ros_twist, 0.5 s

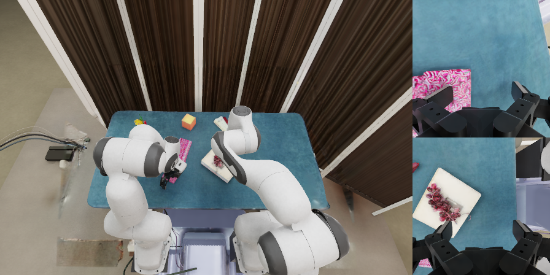R 329 -135 286, -6 0 -100, -99 9 6, 85. L 304 201 13, -30 13 -94, -85 40 33, 85. Camera -199 12 1251, 55 -2 -83, 1 -100 3

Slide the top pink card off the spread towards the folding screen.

right_twist: {linear: {x: 0.006, y: 0.127, z: -0.036}, angular: {x: 0.02, y: 0.07, z: -0.10}}
right_gripper: {position: 0.085}
left_twist: {linear: {x: -0.034, y: 0.090, z: 0.004}, angular: {x: 0.00, y: 0.00, z: 0.00}}
left_gripper: {position: 0.085}
